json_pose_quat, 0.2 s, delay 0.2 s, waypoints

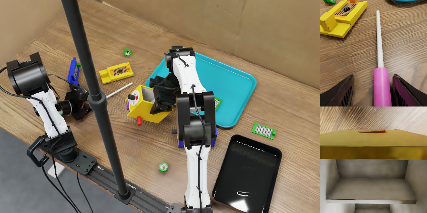R 273 73 146, -36 45 -81, -77 -63 -1, 70. L 227 334 22, 83 -30 -47, -36 -93 -4, 47. Camera -259 -285 1067, 48 29 -83, 51 -86 -1
{"right": {"position": [0.273, 0.073, 0.146], "rotation": [0.134, -0.861, 0.407, 0.274], "gripper": 0.070}, "left": {"position": [0.227, 0.334, 0.022], "rotation": [0.077, 0.842, -0.167, 0.507], "gripper": 0.047}}

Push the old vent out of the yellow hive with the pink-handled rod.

{"right": {"rotation": [0.136, -0.861, 0.406, 0.275], "gripper": 0.029}, "left": {"position": [0.231, 0.325, 0.012], "rotation": [0.098, 0.847, -0.155, 0.499]}}
